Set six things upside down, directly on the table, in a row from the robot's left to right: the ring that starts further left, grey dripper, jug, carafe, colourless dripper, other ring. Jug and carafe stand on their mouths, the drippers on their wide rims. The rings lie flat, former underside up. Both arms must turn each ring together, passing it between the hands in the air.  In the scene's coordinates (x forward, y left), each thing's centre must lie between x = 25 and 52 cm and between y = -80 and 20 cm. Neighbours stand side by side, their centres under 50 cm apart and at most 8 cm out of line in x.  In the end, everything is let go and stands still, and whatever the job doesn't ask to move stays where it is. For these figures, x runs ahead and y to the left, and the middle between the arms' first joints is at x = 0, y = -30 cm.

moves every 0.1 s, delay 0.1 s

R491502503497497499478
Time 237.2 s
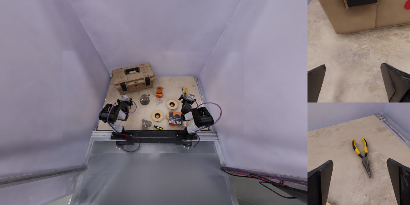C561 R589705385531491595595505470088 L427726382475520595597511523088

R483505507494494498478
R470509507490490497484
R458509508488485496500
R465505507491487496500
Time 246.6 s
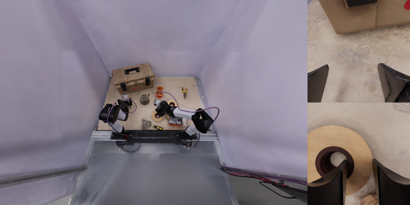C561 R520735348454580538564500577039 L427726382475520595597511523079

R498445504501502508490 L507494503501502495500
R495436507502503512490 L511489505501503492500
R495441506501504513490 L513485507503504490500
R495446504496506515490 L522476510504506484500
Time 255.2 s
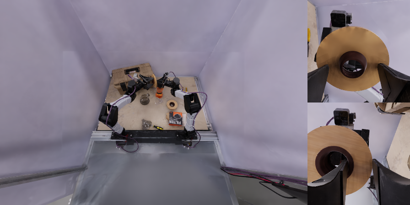C561 R505675400405490530495599516039 L502664396572498570503400493078

L500501500499501500460
L500500500499501500460
L500499499500501500460
L500498500500500500460
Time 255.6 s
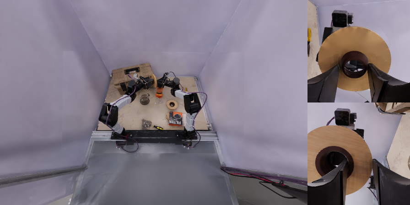C561 R505675400405490530494599516039 L502665396572498570504400494044

L500499500500500500460
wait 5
R500500500500501500527
R500501500500500500527
R500501500500500500526
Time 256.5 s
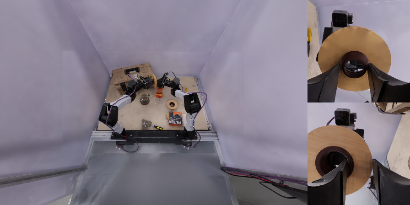C561 R505675400405490530494599516050 L502665396572498570504400494044

hold
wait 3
R506501501
R511501503
R522501506
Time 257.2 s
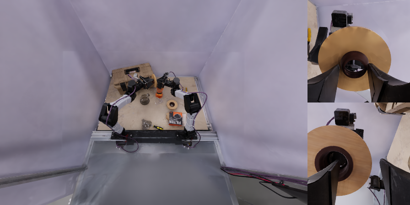C561 R505675400405490531494599516065 L502665396572498570504400494044

R530501508
R523504496502498497500 L487509498498499506490
R512507484505497495500 L475518497496498512490
R500507479505496495500 L476517495496498512490
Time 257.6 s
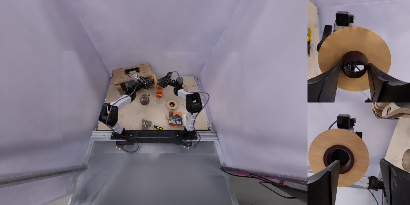C561 R514676404407490534496599517065 L501666397572500570506400495044

R493507467508496493500 L467518491496498515490
R488502460512496491500 L466521485495499517490
R486502456513496491500 L466526482494499518490
R484503454515495490500 L463531479493499519490
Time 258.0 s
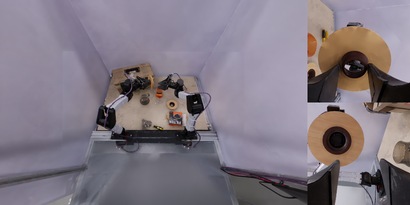C561 R514681397406496533502598520065 L492669396568511573519402498044

R485508456515496489500 L462535476492499519490
R487514457514497488500 L461539474490499519490
R488515457514498488500 L459539474490499519490
R489514457514498488500 L459539474490499519490
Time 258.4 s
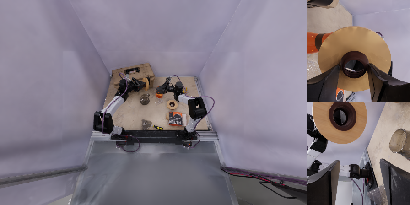C561 R510684385404501529511594533065 L480673392561525575535406502044

R491515458514498488500 L458539474490500519490
R493511468511498491500 L469535477491501514490
R494513469511498491500 L470536477490501513490
R494515468511498491500 L470537477490501513490
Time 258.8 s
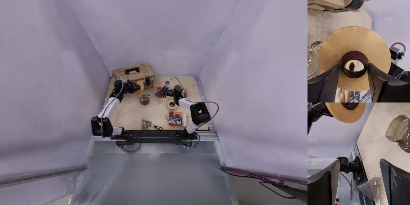C561 R508687374404507528519588544065 L468679389553538576549413509044

R494518462511498489500 L464539476490500515490
R495512468509497491500 L471533478492501512490
R496510469510497491500 L471534478492501512490
R497513469511497491500 L470536478491501513490
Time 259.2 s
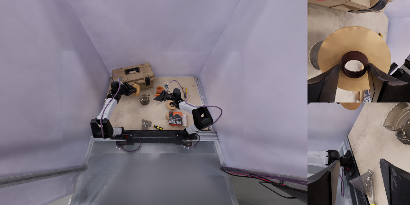C561 R507690366405512527525581553065 L458686385546548575560421514044

R496520462510497489500 L464539477490500514490
R496516468508497491500 L471533479491500512490
R497514470509497491500 L470534478491500512490
R499515471510498490500 L468534478491500513490
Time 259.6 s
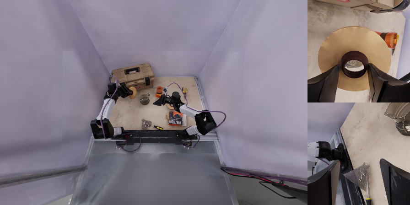C561 R506694357405517527530574561065 L449692382539557572568429519044

R499519465510497489500 L461537477490499515490
R499516470508497491500 L468532479491499512490
R501515471509497491500 L469533478490499512490
R502518472509497490500 L467534477489500512490
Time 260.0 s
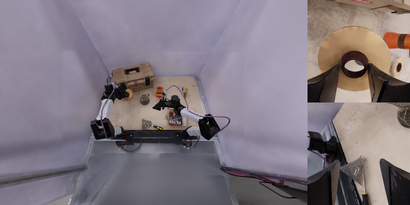C561 R505697349406522527535565568065 L438697380530564571576439523044

R502521465510497488500 L461537475488499514490
R501516472508497491500 L468533477489499511490
R502517473509497490500 L469535478488500512490
R504520474509497490500 L468538478486500512490
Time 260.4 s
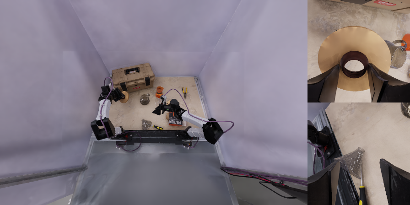C561 R505700341408527527538555575065 L428702376520570569583450526044

R504524467510496488500 L461541477485499513490
R504519472508497490500 L469536478486499510490
R505518475509497490500 L468533481487500511490
R505521477509498489500 L467533484486501512490
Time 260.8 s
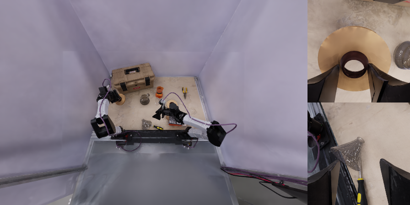C561 R505704332409532526539544581065 L417708374510577563587463531044

R506526472510497487500 L460535485485501513490
R506521478508497489500 L468528487487500510490
R505523482509498489500 L467523490488501512490
R504526484511499488500 L465520492489502513490
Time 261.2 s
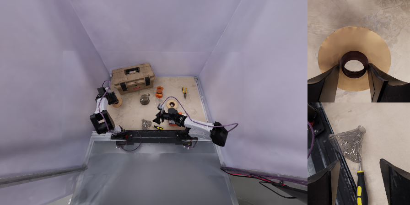C561 R506709325411538526540533586065 L407717371501584555591476534044

R503530481512498486500 L461523493488502514490
R500533483512497485500 L461529491488501513490
R499532492513499486500 L467529492490500512490
R499531496512500487500 L473525494492501510490
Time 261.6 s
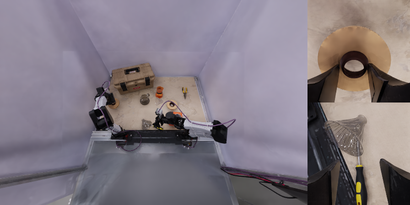C561 R505715319415545528539519590065 L398723370492588547593490534044

R498523498510500491500 L479519495494500508490
R498510500507501496500 L486520494495500505490
R497498502505501501500 L492520494496499503490
R497496501503500503500 L495520493497499501490
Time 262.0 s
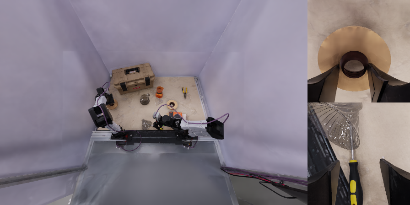C561 R506724319422554531541507591065 L392727371486589544594498533044

R497496499502499503500 L498523491496499500490
R497497498502499503500 L500522488496499499490
R497498497501499502500 L501523487495499499490
R498498497 L501522487495499499490
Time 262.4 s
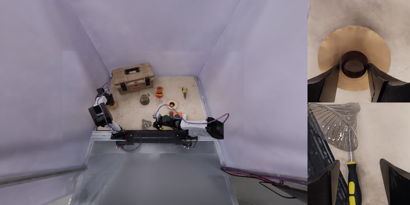C561 R505723319421552533542506591065 L391729372485588545595499533044

R498499497 L501522487495499499490
L501522487495499498490
L502521486495498498490
L502519486495498498490
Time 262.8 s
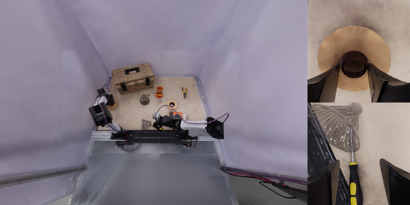C561 R505723319420551532541506591065 L391731372485588546595500532044

L502517486495498498490
L502516486495498498490
L502515486495498498490
L502514487495499498490
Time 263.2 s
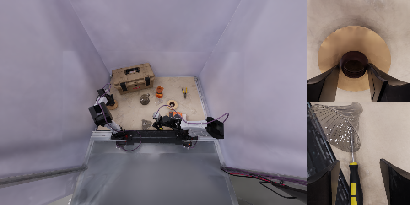C561 R505723319420551532541506591065 L391733372485588545594499533044

L501509491496499499490
L501503496
L501501498
L501500498
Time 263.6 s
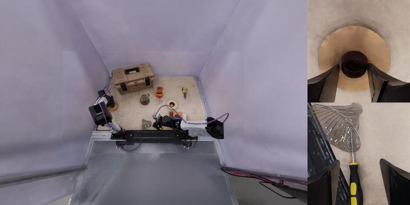C561 R505723319420551532541506591065 L391735369485590542594500534044

L501501498
L501500498
L501500498
L501500498
L501500498
L501500498
L501500498
L501500498
L501501498
L501500498
L501500498
L501500498
R491499504501500501469 L501500499500500500526
R482499508501499501469 L501500500500500500526
R476501511501499502477 L501492500500500500525
R471497513501499504500 L500484503
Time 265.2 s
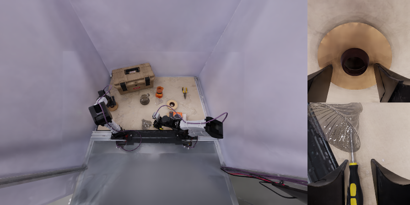C561 R504725319422553532541506591035 L391736368485591540594500534067

R473491511502499505500 L500483504
R475485510503499507500 L499478506503500500500
R478486510503499507500 L497473511506501501500
R481490509502499506500 L495471514507501502500
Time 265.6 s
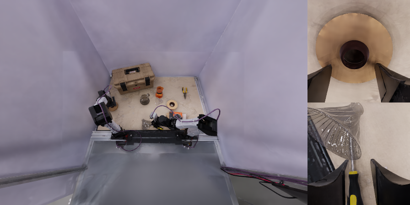C561 R500728320422555532541506591034 L392735365487592536594500534069

R483492508502499505500 L496473514507501502500
R484491507502499505500 L496475514507501502500
R485490507502500505500 L497477513506501501500
R486491506502500505500 L496476513506501501500
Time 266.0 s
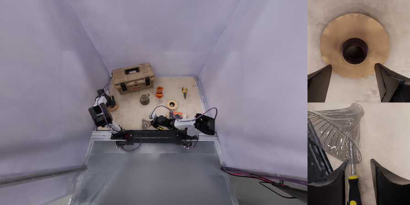C561 R498730321422555532541505591034 L392732365486592536594500534069

R487490506501500504500 L496476514507501502500
R488489505501499504500 L496478514507501502500
R488489506501499504500 L497481513507501502500
R489489505501499504500 L496483514507501502500
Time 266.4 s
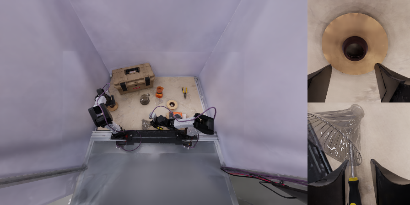C561 R498730321422554532541505591034 L392729365487592536594500534069

R489489505501499504500 L496483515507501502500
R490490505501500504500 L495483515507501502500
R494493504501500503500 L495483515508500502500
R498498502 L495485513507500502500
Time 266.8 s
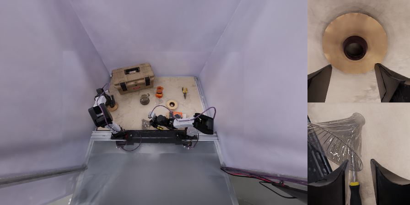C561 R495728322421552532541506591034 L392728366486592536594500534069

R500500501 L498490510505501501500
L498495508504501501500
L499499506
L500501503
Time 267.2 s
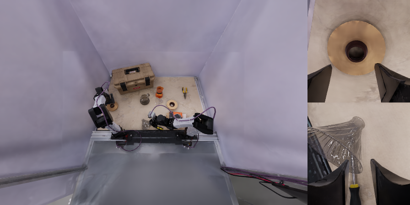C561 R494727322420551532540506591034 L391725368484590540594501534069

L501502501
L502503500
L503503499
L503503498
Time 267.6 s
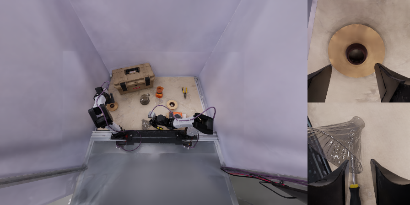C561 R494727322420551532540506591034 L390724369484589542594501534069

L502503498
L502504497
L502503497
L501503497
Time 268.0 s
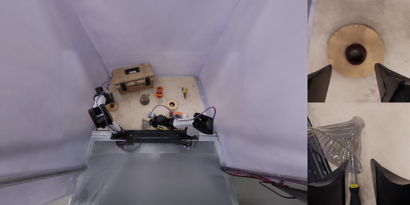C561 R494727322420551532540506591034 L391724370484589542594500534069

L501503497
L501503497
L501503498
L501502498
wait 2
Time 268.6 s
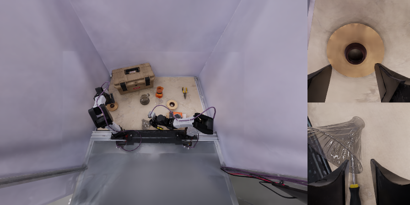C561 R494727322420551532540506591034 L391725369485590542594500534069

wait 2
R501501500500500500465
R501501500500500500465
R501501500500500500478
R501501500500500500495
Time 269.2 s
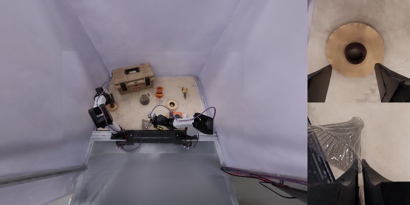C561 R495727322420551532540506591005 L391725369485590542594500534069

R501501500500500500495
R501501500500500500495
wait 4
R499497503
R497493507
R492485513
R488477518
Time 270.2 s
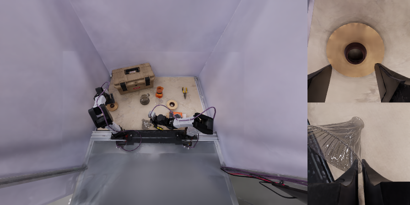C561 R495727323420551532541506591005 L391725369485590542594500534069

R485464520503498503495 L515488497501501495500
R484455519505496506495 L531476494502503490500
R490457517508495507495 L542468491503504486500
R493458516510494509495 L547463491504505484500
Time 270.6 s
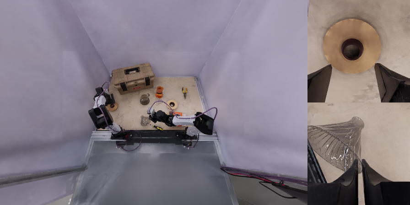C561 R492721330420550534541504591005 L395723367489590542595497532069

R494458516512494510495 L546464491504504483500
R495461519514494510495 L546467495503504482500
R495463521516494511495 L548469498503504482500
R496463523517493513495 L549469501502504481500
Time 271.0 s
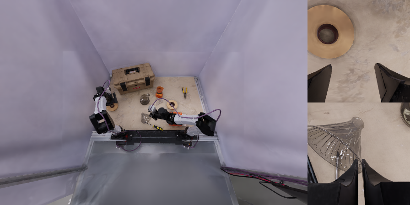C561 R494716335418545535538498592005 L407714364503589545595484526069

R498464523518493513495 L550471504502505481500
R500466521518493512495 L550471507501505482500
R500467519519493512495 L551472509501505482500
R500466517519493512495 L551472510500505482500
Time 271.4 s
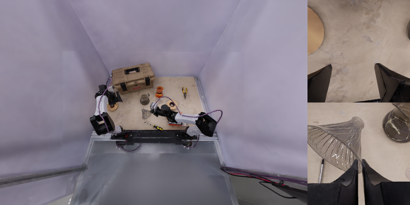C561 R495711343414534538536489593005 L421708365519587545593470519069

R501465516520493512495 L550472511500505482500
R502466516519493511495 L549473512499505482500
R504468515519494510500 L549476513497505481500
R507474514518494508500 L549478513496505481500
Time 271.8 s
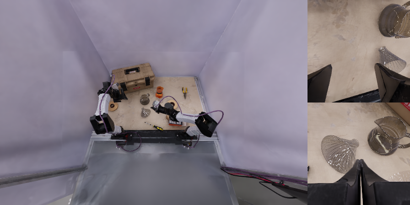C561 R497704350410520539534477591000 L435701368534583545590457511069

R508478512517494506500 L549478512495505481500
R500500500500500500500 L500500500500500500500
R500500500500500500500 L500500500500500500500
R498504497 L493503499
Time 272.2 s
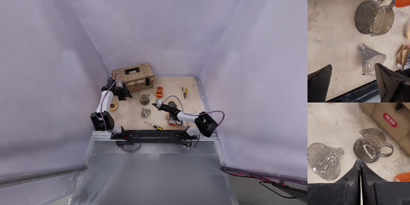C561 R500699355409511539534468588000 L445698370545580541585449507069

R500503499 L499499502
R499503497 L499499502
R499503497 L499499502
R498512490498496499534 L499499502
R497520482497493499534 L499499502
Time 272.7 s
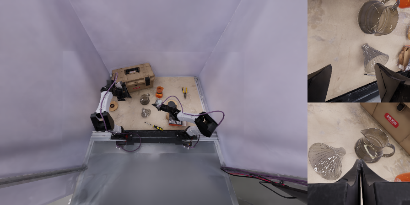C561 R500699355409511539534468588002 L444698370544580541586449508069

R492533479497489498528 L499499502
R487538480497487498500 L499499502
R484530484499488499500 L499499502
R482521490501490501500 L499499502
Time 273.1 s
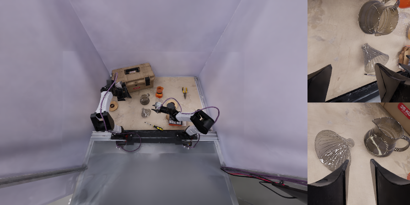C561 R499710351407517533527472592033 L444698370543580541586449508069

R481510494503492503500 L500499502
R480506498503494503500 L500498502
R483500499503495503500 L500498502
R482494501504496504500 L500498502
